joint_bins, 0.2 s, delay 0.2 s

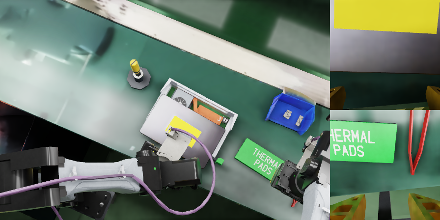R joints -7 79 56 -66 0 -1, 218 -257 103, 0 0 -100, -10 -99 0, 40. L joints -61 83 38 -32 -18 -53, 168 35 31, 37 -2 -93, -10 -99 -2, 80. Camera 57 -7 1064, 22 9 -97, 39 -92 0

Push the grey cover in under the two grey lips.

128 128 128 128 128 128 108 133 132 131 130 129 133 220
